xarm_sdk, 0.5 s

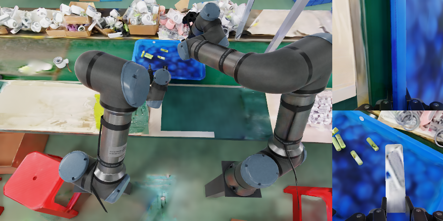R 704 -109 174, 36 21 -91, 50 -86 0, 28. L 591 21 16, 61 -3 -79, 79 -3 61, 18. Camera -137 -15 947, 47 2 -88, 3 -100 -1
right.set_servo_cartesian([704.0, -109.3, 174.2, -179.9, -24.5, 30.3])
right.set_gripper_position(270)
left.set_servo_cartesian([591.2, 21.0, 16.1, 142.5, 0.1, 87.8])
left.set_gripper_position(170)

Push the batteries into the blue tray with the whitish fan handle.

right.set_servo_cartesian([709.4, -111.6, 79.1, -179.9, -24.6, 30.2])
right.set_gripper_position(0)
left.set_servo_cartesian([574.3, 21.6, 38.6, 142.5, 0.1, 88.2])
left.set_gripper_position(269)
